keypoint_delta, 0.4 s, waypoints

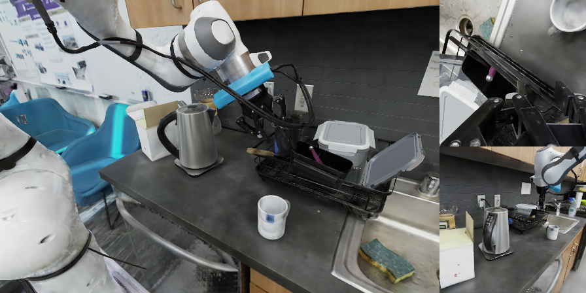R 126 267 538, 47 86 -19, -85 50 19, 39. Camera 500, -3 47 88, 100 6 0

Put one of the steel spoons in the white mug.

R535491518486516514495504552
